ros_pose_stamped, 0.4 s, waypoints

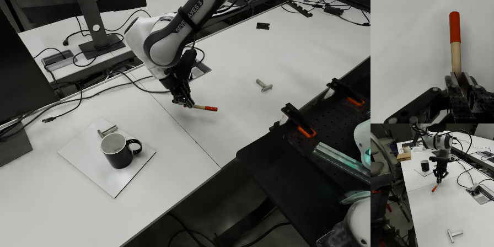R 504 208 61, -36 -37 -85, -70 71 -1, 11. Camera 23 504 633, 55 -31 -77, -52 -85 -3
pose: {position: {x: 0.5036, y: 0.2082, z: 0.0610}, orientation: {x: 0.364, y: -0.891, z: 0.109, w: 0.248}}
gripper: {position: 0.0111}

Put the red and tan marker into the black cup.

pose: {position: {x: 0.5005, y: 0.3373, z: 0.1368}, orientation: {x: 0.363, y: -0.924, z: 0.053, w: 0.107}}
gripper: {position: 0.0002}
